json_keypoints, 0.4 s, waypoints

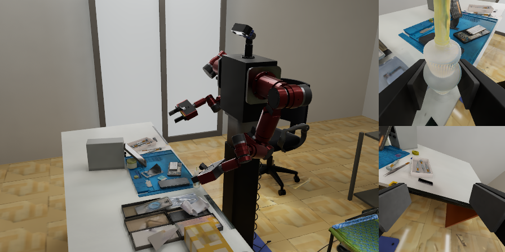R 287 -433 121, 92 1 -39, 12 -95 27, 78. L 414 313 69, 54 -65 -54, -77 -64 0, 33. Camera 953 1673 862, -33 -88 -34, -94 35 0
{"right": {"points": [176.6, -433.9, 167.1, 281.2, -386.0, 107.6, 293.4, -479.3, 134.2]}, "left": {"points": [349.2, 390.3, 133.6, 393.0, 295.6, 68.5, 434.1, 329.8, 68.5]}}

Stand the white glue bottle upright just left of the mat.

{"left": {"points": [349.2, 390.2, 125.5, 406.0, 306.2, 60.5, 421.4, 319.0, 60.5]}}
